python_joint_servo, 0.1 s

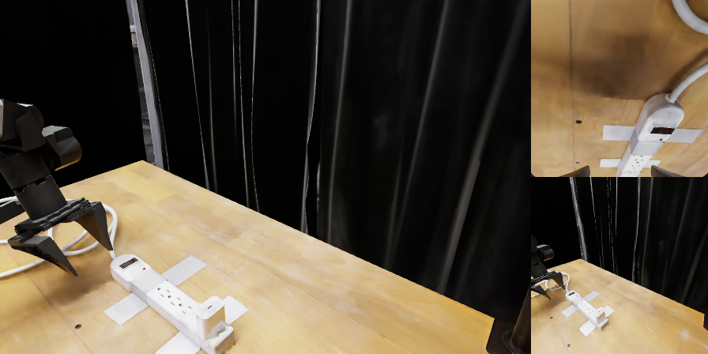R joints 23 138 116 -70 20 -77, 455 87 88, 12 -33 -94, 98 19 6, 66. Camera 278 -422 456, 70 56 -43, 63 -78 1
arm.servo_j([0.405, 2.407, 2.032, -1.213, 0.357, -1.345])
arm.gripper.move(0.066)

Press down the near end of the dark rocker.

arm.servo_j([0.405, 2.418, 2.039, -1.222, 0.357, -1.343])
